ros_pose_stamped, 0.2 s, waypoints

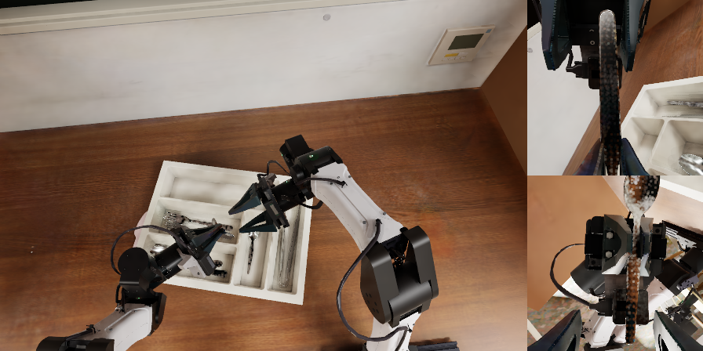R 306 21 228, -29 93 -24, -60 -37 -71, 46. L 305 72 182, 51 -86 -4, -65 -35 -67, 10. Camera 59 -16 917, 45 -3 -89, -10 -99 -2
right_pose: {position: {x: 0.3062, y: 0.0208, z: 0.2276}, orientation: {x: -0.769, y: 0.174, z: 0.310, w: 0.532}}
right_gripper: {position: 0.0463}
left_pose: {position: {x: 0.3053, y: 0.0718, z: 0.1816}, orientation: {x: 0.456, y: -0.560, z: 0.684, w: 0.103}}
left_gripper: {position: 0.0099}

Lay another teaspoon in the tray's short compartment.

right_pose: {position: {x: 0.3041, y: 0.0221, z: 0.2366}, orientation: {x: -0.758, y: 0.176, z: 0.323, w: 0.538}}
right_gripper: {position: 0.0469}
left_pose: {position: {x: 0.3114, y: 0.0677, z: 0.1964}, orientation: {x: 0.439, y: -0.561, z: 0.696, w: 0.091}}
left_gripper: {position: 0.0000}
